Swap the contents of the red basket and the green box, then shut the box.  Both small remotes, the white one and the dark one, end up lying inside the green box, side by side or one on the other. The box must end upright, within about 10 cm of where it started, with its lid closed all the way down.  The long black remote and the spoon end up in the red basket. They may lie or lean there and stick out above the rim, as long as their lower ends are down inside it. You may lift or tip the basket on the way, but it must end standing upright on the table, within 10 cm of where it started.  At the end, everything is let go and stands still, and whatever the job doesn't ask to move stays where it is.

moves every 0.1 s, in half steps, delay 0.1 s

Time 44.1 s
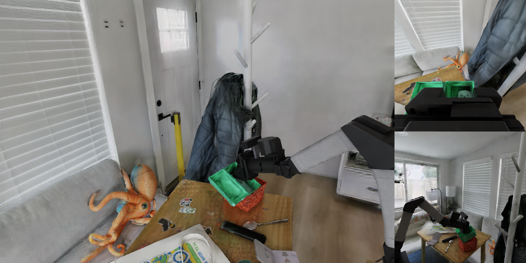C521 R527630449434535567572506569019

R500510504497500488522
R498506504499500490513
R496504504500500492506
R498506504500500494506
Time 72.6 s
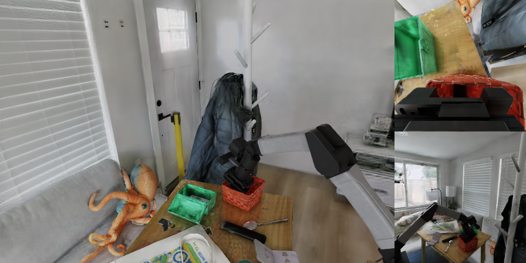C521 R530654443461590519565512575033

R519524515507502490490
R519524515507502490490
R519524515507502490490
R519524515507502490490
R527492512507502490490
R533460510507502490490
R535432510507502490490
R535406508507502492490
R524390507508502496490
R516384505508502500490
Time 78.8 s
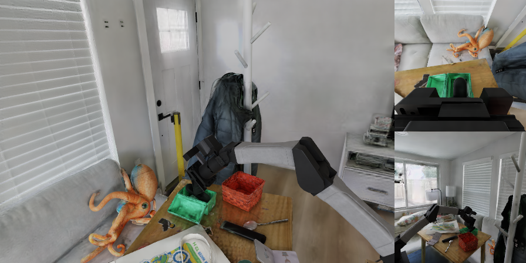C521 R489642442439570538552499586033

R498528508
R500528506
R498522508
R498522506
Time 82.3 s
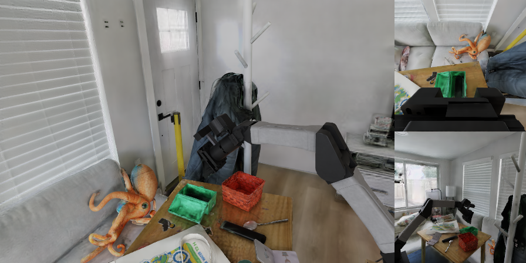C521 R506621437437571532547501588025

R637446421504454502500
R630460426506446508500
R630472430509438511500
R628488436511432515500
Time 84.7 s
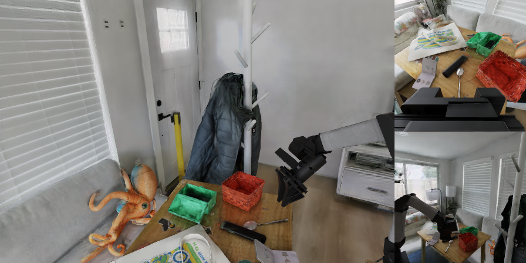C521 R562638413425564485482501598025

R502504496
R502504496
R502504498
R502504498
R502504498
R502502498
R502504498
R502504498
R502504498
R502502498
R502502498
R502502498
R494520494496502506500
R486538493495502510500
R478554495495502514500
R470554506499504516500
R469550516503504514500
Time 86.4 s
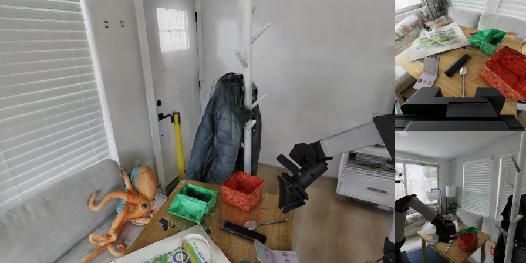C521 R561645410423562483483505598025

R469546518505502512500
R475538522507502510500
R477534519506500508500
R481528513504500508500
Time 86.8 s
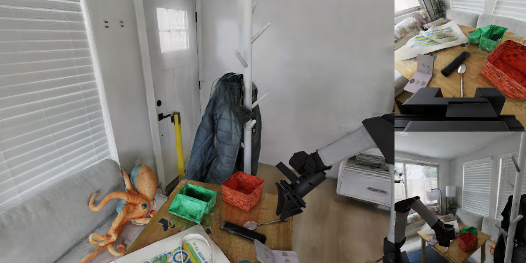C521 R560651411421560485484504599025

R483524511502500506500
R484522507
R484522507
R486518505
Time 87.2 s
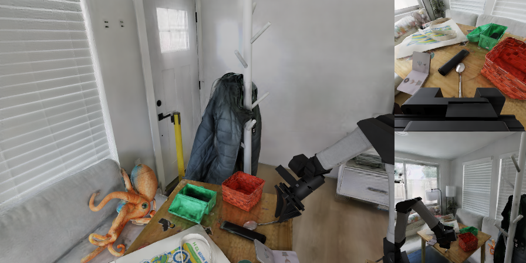C521 R560654412421559486485502599025

R486514503
R486510503
R488508501
R488508501
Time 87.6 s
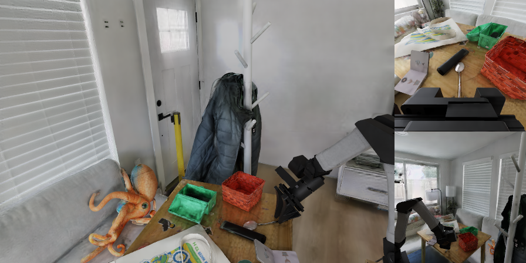C521 R560655412420559487485502599025

R488508499
R488508499
R492504498
R496502500
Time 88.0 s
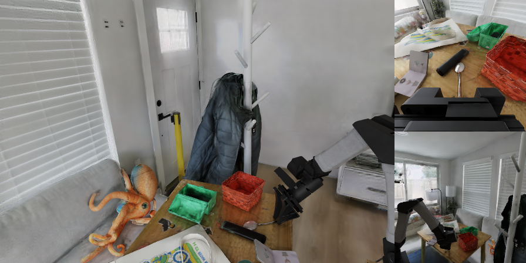C521 R558656412420558486484502599025

hold
hold
hold
hold
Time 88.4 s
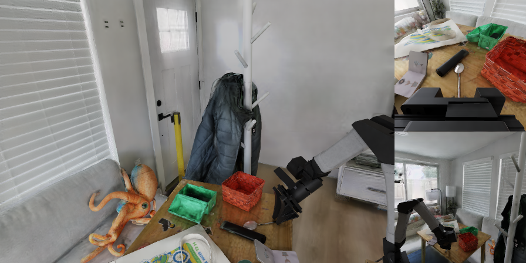C521 R558656413420558486484502599025

hold
R500504500
R500506500
R500508500
R500508500
R502506498
R502506498
R502506498
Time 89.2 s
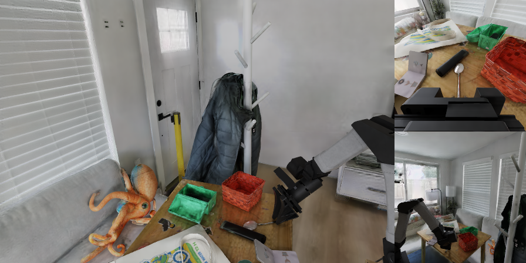C521 R558656413419557486484502599025

R502506498500500498475
R502506498500500498475
R504506496498500498488
R504506494
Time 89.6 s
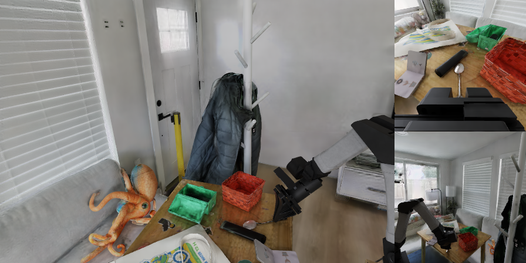C521 R557656413419557487484500599004

R504506494
R504506494
R504506494
R504506494
R504506494
R504506494
R504506494
R504506494
R504506494
R504506494
R504470494
R504436494
R504414494
R502394500
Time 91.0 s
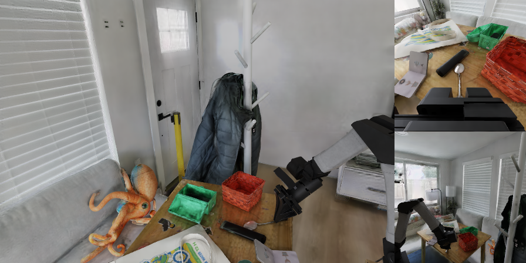C521 R559655410421558483484508598004

R493372520512504501496
R490360531518506499496
R490354533518514493496
R492350533517520485496
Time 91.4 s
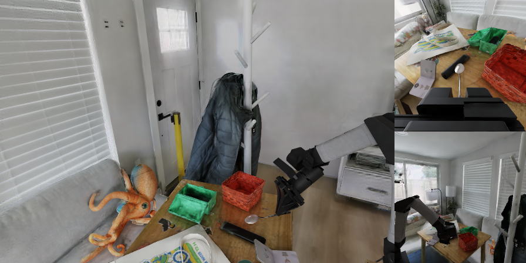C521 R558642411422560484486508599004

R496372530517524481496
R500396528515528479496
R507428522513522485496
R511446519511518491496
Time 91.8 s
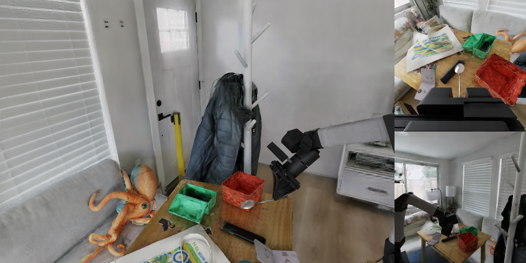C521 R556632413428569491495507600004

R509448519514512497496
R503444522516508503496
R499442522518506505496
R497440522518504507496
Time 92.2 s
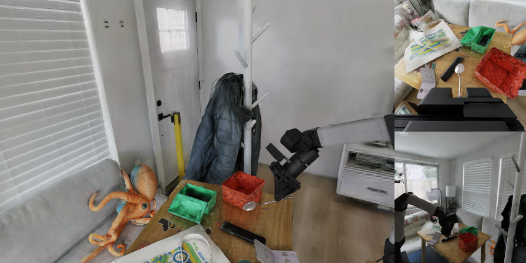C521 R557633413431572492499509600004

R497442522518502507496
R495456518514502505496
R498480508506500504496
hold
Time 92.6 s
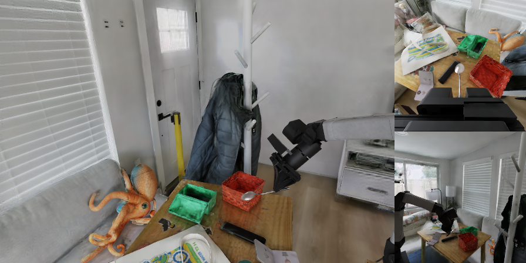C521 R556624415428570499500500600004

R502510500
R502510498
R500510498
R500510496
R500510496
R500510498
R500510498
R500508496
R500508496
R500508496
R500508498
R500506498
R500504498
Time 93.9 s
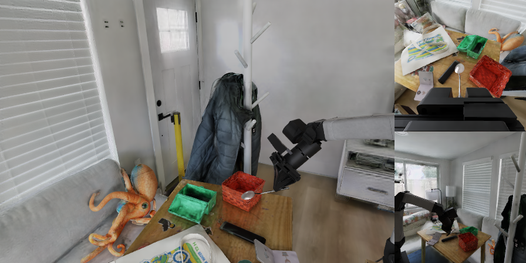C521 R557625415429570499500501600004

hold
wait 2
R494502502500512498496
R491504509500524498496
R481496523500548496496
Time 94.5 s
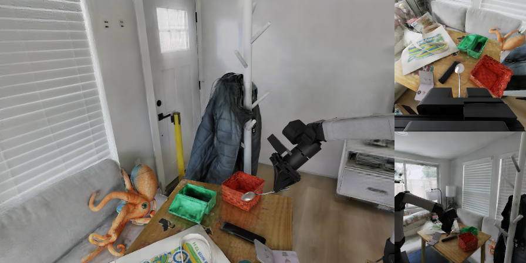C521 R557627414429571498502504600004

R470478540504568496496
R459464557510586493496
R456460567512598493496
R460460575509596487496
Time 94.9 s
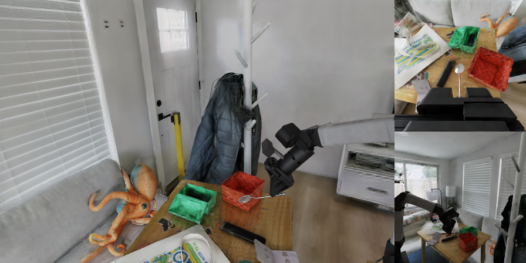C521 R552630415438578514531507595004

R463458582507590486496
R464468592498570474496
R475492582486554463496
R488522561475536455496
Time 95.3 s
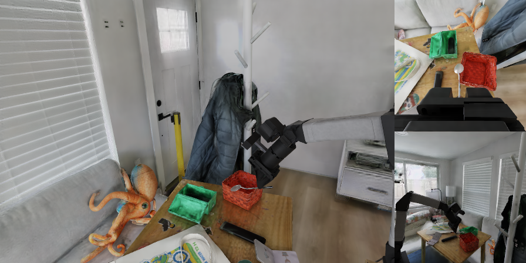C521 R542626427453583530558504581004

R500542538469526452496
R507550518469516454496
R507548510471512458496
R508542504478510463496
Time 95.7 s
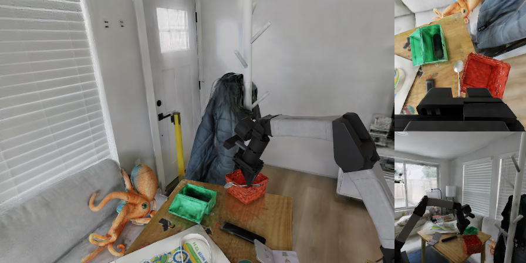C521 R537634435472594519564504577004

R508534502484508469496
R508516502491508477496
R504510502493506480496
R504510502495506486496
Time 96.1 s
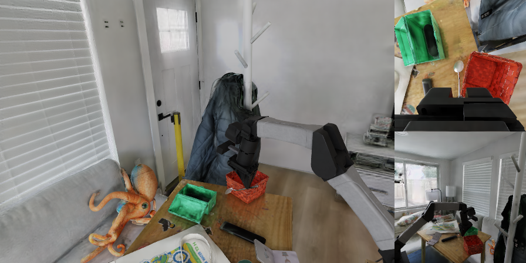C521 R537636436480597512565504576004

R506510502499506488496
R506510502502506492496
R504510504502506492496
R504510504502506492496
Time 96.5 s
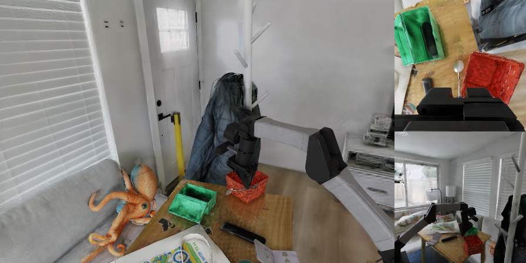C521 R537636436482598510565504576004

R504510504504506492496
R504510504504504494496
R504510504502504494496
R504510504
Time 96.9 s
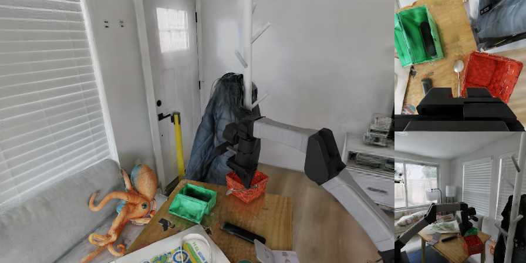C521 R537636436484598512566502575004

R504510504
R504508504
R504508504
R504500502
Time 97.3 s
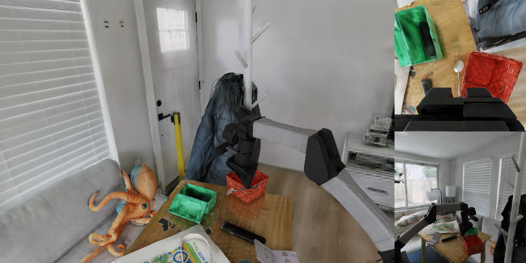C521 R537636436485598512567501574004

R504490500
R504484498
R506478498
R506472494502500502496
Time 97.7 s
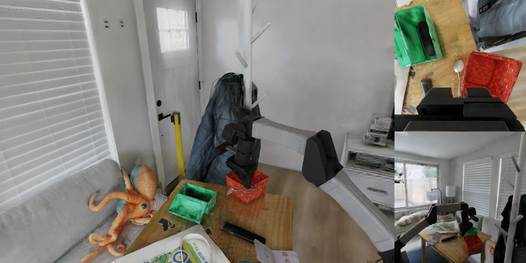C521 R537636436487598511567501574004

R502466494506498506496
R500464492504498506496
R496460492502498504496
R492440493511498511496
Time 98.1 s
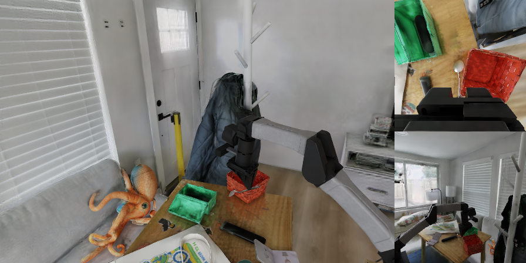C521 R538636435489599510567500574004

R489426491515498519496
R493420482520498525496
R482394495532498538496
R471370510547498553496
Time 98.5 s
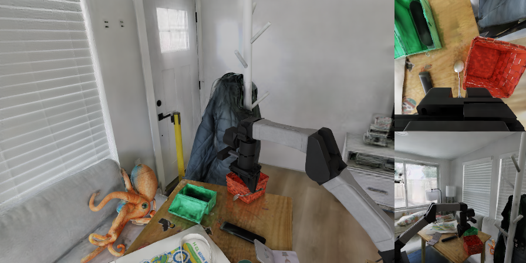C521 R542636429492599507568501574004

R465362518556498561496
R463376520558496565496
R461392522558496567496
R459414525545496555496
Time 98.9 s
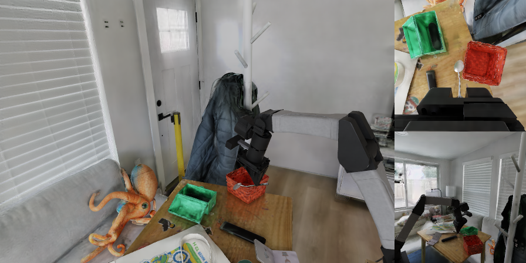C521 R544626428475593526568498573004

R456424529535496544496
R454426531526494536496
R465434520520494531496
R475440510516494525496
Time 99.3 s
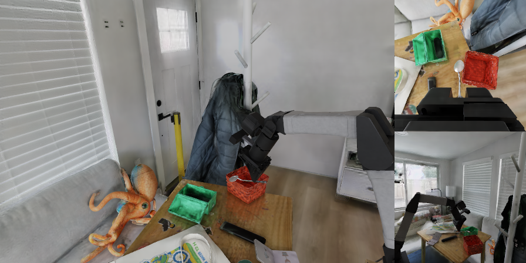C521 R541624430467588534568497573004

R478442503513494523496
R484444501511494519496
R488450501511496515496
R494466502509498509496
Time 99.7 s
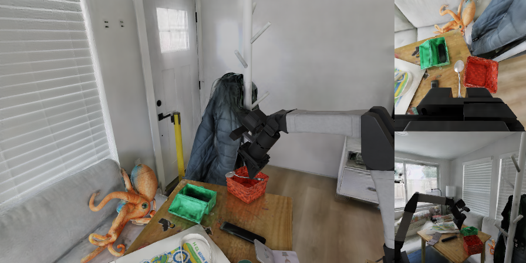C521 R538618431459583537567500574004

R498488500
R502506500
R504516498496500496496
R504514498
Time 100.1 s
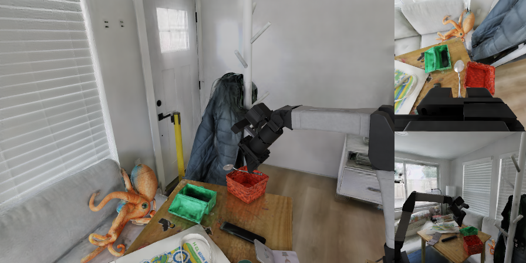C521 R538615431456581539567500575004

R504512498
R504512498
R504512498
R502510498
R502510498
R502510498
R502510498
R502510498
R502508498
R502508498
R502508498
R500504500
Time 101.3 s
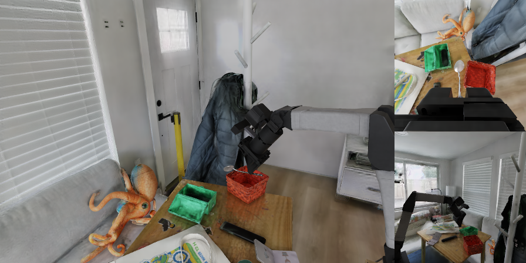C521 R538616431456581538566500575004

hold
hold
hold
hold
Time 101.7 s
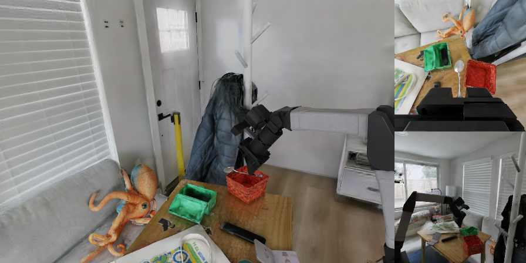C521 R538617431457582538566500575004

hold
R510498507500508500496
R521500513500518498496
R539502522498534496496
R560502532496548496496
R562502534498548494496
R556502531500544494496
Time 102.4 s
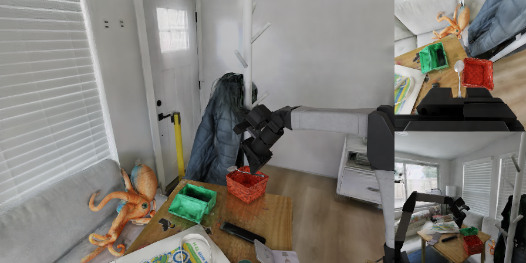C521 R543617433463583541577502564004

R535498520502530496496
R521498511502518498496
R515496509502512498496
R515496509502510498496
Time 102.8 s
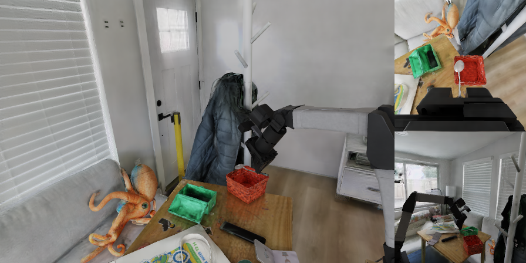C521 R545618435467584544582502557004

R515496509502510496496
R515496509504508498496
R511496509504506498496
R508494507
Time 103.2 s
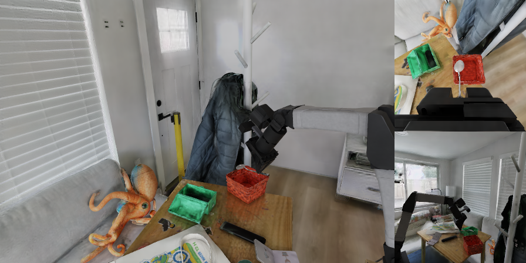C521 R547618435470584544583501555004

R504494504
R500496502
R498496500
R498496500
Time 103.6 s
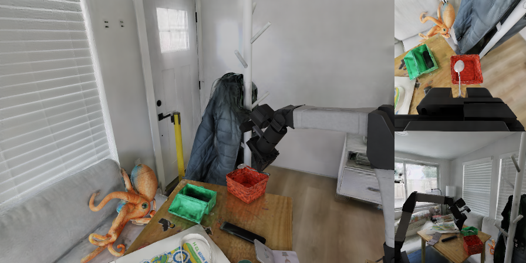C521 R547618436471584545584500554004

R498496500
R498496500
R498496500
R498496500
R498496500
R498496500
R498496500
R498496500
R498496500
R498496500
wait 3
R496518504498500498496
R495540508494500496496
R491554517488500493496
R489572523479500487496
R486580529473500484496
R489572525473500484496
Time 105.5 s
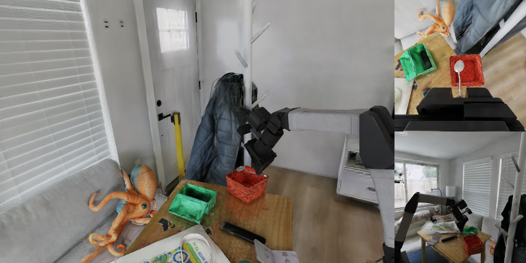C521 R545625440474587542585499553004

R495558514473500484496
R496550506473498486496
R494538504471498486496
R496534500471498484496
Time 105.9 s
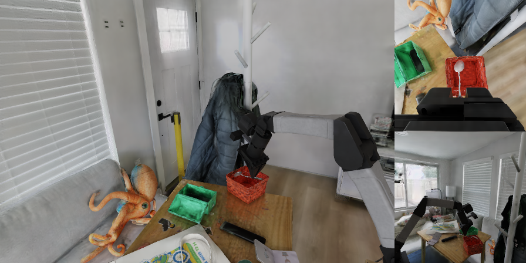C521 R543630445479591536585499553004

R503530490473498486496
R511528479477498489496
R508528467479498491496
R496524468484498493496
